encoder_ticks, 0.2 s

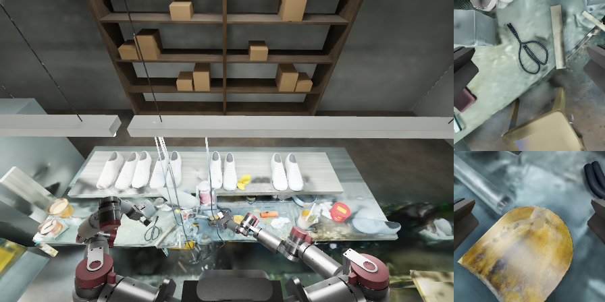R joints 151 -106 -143 -23 29 30 24, 491 100 34, 55 50 -67, 59 -80 -10, 82. L joints 32 48 -66 -123 -71 129 -29, 370 454 301, 27 -2 -96, -64 -75 -17, 82. Camera -71 21 1292, 68 -1 -73, 0 -100 1
3770,836,425,1781,2383,2391,2317,82,2409,2595,1302,653,1235,3515,1719,82

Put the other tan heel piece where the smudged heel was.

3781,801,412,1868,2416,2331,2291,82,2409,2595,1302,653,1235,3515,1719,82
